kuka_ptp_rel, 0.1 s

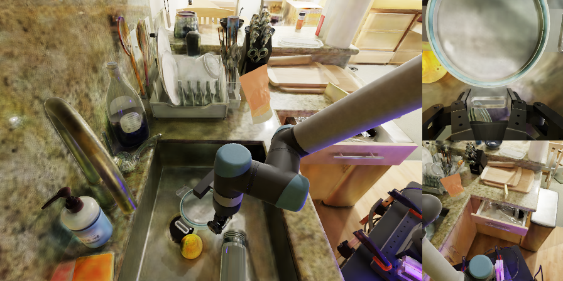R joints -149 -57 111 -144 -90 14, 413 399 -100, 0 0 -100, 28 -96 0, 47. Camera 209 609 502, 59 -44 -68, -58 -81 2

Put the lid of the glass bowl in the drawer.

PTP_REL {A1 -0.01, A2 -1.62, A3 -0.27, A4 1.87, A5 0.00, A6 -0.01}
GRIP(6.8)
